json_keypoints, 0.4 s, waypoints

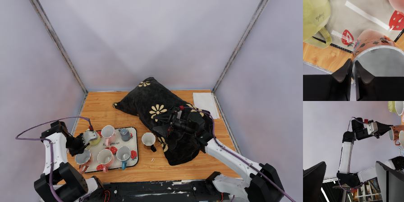R 258 -4 304, 42 91 -7, -23 3 -97, 80. L 194 412 116, 15 -26 -95, -86 -50 0, 6. Camera -66 33 891, 62 -3 -79, -4 -100 1
{"right": {"points": [207.9, -113.3, 311.4, 269.3, -6.2, 352.1, 246.4, -2.8, 255.0]}, "left": {"points": [175.0, 443.1, 230.4, 182.4, 405.3, 116.0, 204.7, 418.3, 116.1]}}

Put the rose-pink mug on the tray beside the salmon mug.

{"right": {"points": [211.8, -110.9, 318.4, 276.1, -7.9, 365.1, 257.9, -0.8, 266.6]}, "left": {"points": [173.4, 447.3, 218.8, 185.7, 406.4, 106.2, 202.9, 416.6, 106.2]}}
